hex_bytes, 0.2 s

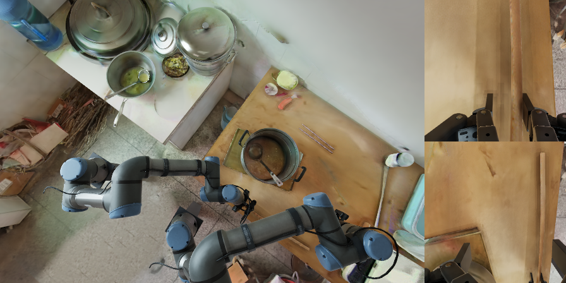R 481 959 -194, 2 100 -2, -54 0 -84, 88. L 183 1273 -137, 33 91 -24, -59 0 -81, 31. Camera 1295, 0 99 17, 100 0 0

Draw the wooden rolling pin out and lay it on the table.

8008008008008008000007F97FE801800800800FFD
